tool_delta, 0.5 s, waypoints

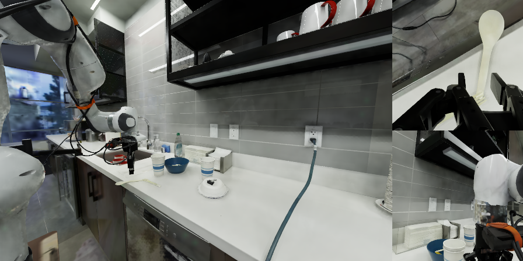R -355 288 680, 2 100 -3, -38 4 92, 36. Camera 359, 0 9 100, 100 0 0

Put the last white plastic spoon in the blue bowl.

R498517517496501503499
